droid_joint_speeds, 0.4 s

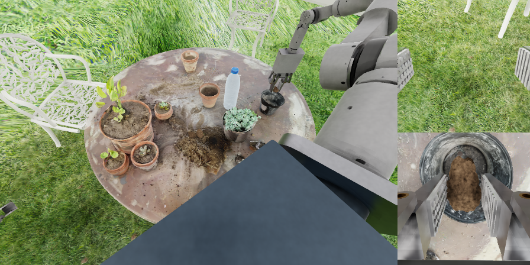R joints -118 6 79 -79 116 54 16, 393 -766 146, 0 -1 -100, -50 -86 1, 29. L joints 75 104 -95 -78 10 43 -19, 601 450 41, 73 2 -68, 2 -100 -1, 81. Torso joints 154. Base. Head -36 54. Camera 47 -36 777, 46 -35 -82, -59 -81 1

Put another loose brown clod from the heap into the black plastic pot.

[0.01, 0.03, 0.00, 0.05, -0.01, 0.03, -0.04, 0.68, 0.00, 0.00, 0.00, 0.00, 0.00, 0.00, 0.00, 0.00, 0.000, 0.000, 0.000, 0.000, 0.00, 0.00]
